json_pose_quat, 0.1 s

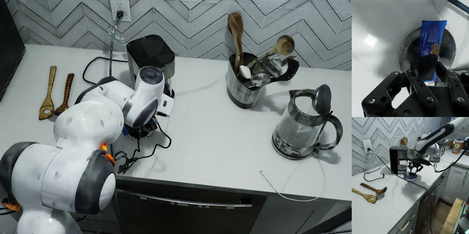R 557 -38 59, 19 19 -96, 74 62 27, 45. Camera -186 -279 1090, 61 10 -79, 16 -99 0
{"arm": {"position": [0.557, -0.038, 0.059], "rotation": [0.047, 0.419, 0.897, 0.128], "gripper": 0.045}}

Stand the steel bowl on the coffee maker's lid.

{"arm": {"position": [0.510, -0.064, 0.055], "rotation": [0.123, 0.402, 0.867, 0.267], "gripper": 0.026}}
